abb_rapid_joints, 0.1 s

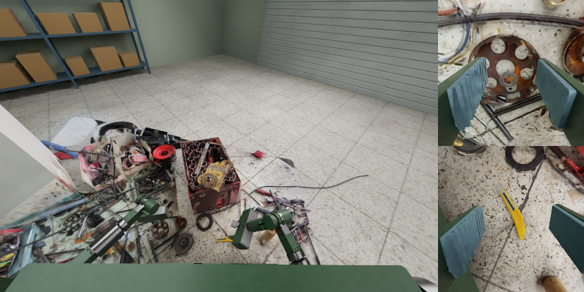R joints 95 -91 -109 -94 19 82 -46, 392 -80 193, 18 38 -91, 91 -42 0, 60. L joints -91 -80 120 -87 -9 81 -38, 473 344 76, 2 -1 -100, 15 -99 2, 44. Torso joints 272. Base. Camera 139 -1 1007, 73 0 -68, 0 -100 1
T_ROB_R: MoveAbsJ [95.4,-91.1,-108.6,-94.0,18.7,82.2,-46.3], vmax, fine, tool0;
T_ROB_R: g_MoveTo 59.7;
T_ROB_L: MoveAbsJ [-90.9,-80.0,120.1,-86.5,-9.2,80.9,-38.0], vmax, fine, tool0;
T_ROB_L: g_MoveTo 44.1;
Set_torso [272.0];
Set_base [0.0,0.0,0.0];

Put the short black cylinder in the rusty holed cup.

T_ROB_R: g_MoveTo 59.8;
T_ROB_L: MoveAbsJ [-93.8,-78.4,121.1,-86.4,-11.4,81.1,-33.5], vmax, fine, tool0;
T_ROB_L: g_MoveTo 45.0;
